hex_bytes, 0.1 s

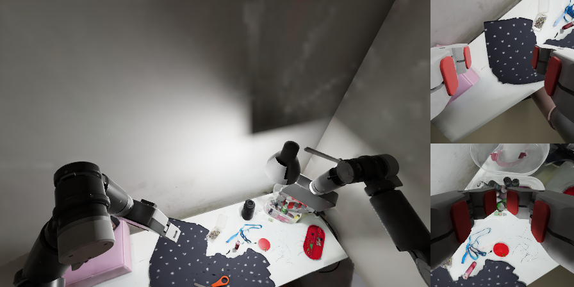R 308 803 418, -5 96 28, 85 19 -49, 18. L -175 667 260, 6 98 20, 93 1 -36, 106. Base. Camera 905, 1 72 69, 100 -1 0

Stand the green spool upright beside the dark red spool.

80E7F07BA800800800D2E800800800800800800056800800800
